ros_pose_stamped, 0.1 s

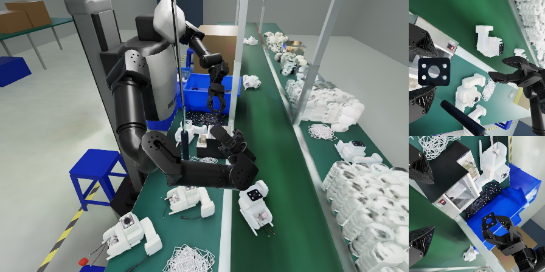R 362 -115 238, -19 88 -43, 64 44 63, 64. L 292 95 249, 10 -87 -49, -91 -28 30, 44. Camera 347 -840 819, -10 78 -62, 99 13 0
right_pose: {position: {x: 0.3620, y: -0.1153, z: 0.2381}, orientation: {x: -0.246, y: -0.808, z: -0.468, w: 0.260}}
right_gripper: {position: 0.0639}
left_pose: {position: {x: 0.2916, y: 0.0946, z: 0.2488}, orientation: {x: 0.736, y: -0.451, z: 0.313, w: 0.396}}
left_gripper: {position: 0.0444}

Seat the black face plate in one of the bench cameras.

right_pose: {position: {x: 0.3542, y: -0.1037, z: 0.2435}, orientation: {x: -0.233, y: -0.797, z: -0.490, w: 0.264}}
right_gripper: {position: 0.0645}
left_pose: {position: {x: 0.2902, y: 0.0896, z: 0.2526}, orientation: {x: 0.731, y: -0.433, z: 0.322, w: 0.417}}
left_gripper: {position: 0.0378}
